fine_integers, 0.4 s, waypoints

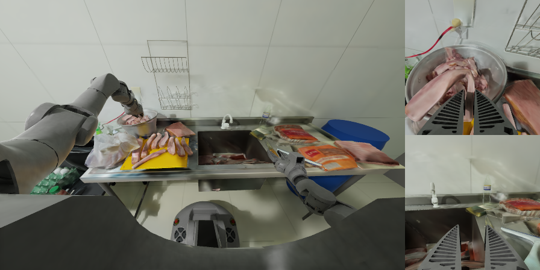R 307 -433 107, 97 -8 -21, -9 -100 0, 54. L 561 501 231, 67 23 -71, 33 -94 1, 19. Base. Camera -227 26 608, 82 0 -57, 0 -100 1
30673,-43326,10713,23966,-1020,19423,5385,56132,50052,23146,-27520,-4756,-11405,1892,0,0,0

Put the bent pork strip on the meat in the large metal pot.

30677,-43327,10730,23973,-1039,19436,5538,56128,50045,23142,-27536,-4760,-11396,0,1772,867,54
